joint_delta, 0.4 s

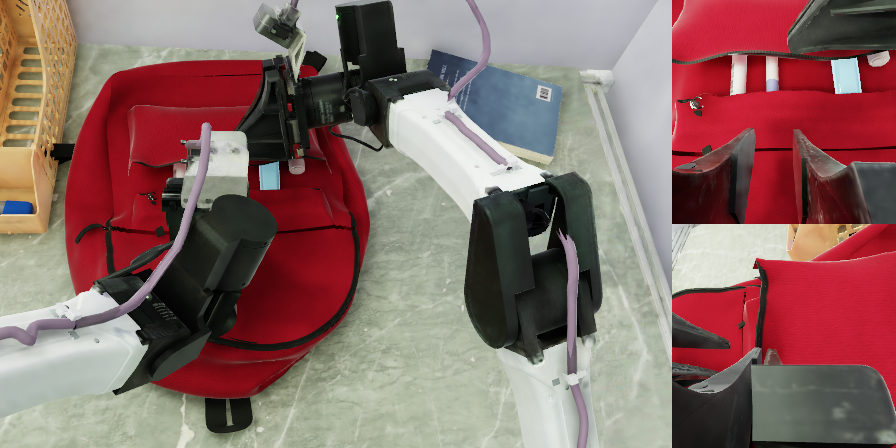R joints 18 144 120 -17 -78 -15, 470 23 135, -15 98 -14, 91 8 -41, 4. L joints -48 106 59 17 -45 -19, 396 43 110, 93 3 -36, 2 -100 -3, 27. Camera 5 -4 760, 50 -12 -86, -5 -99 12

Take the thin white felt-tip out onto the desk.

R500500498504498500496 L518541512545503510502
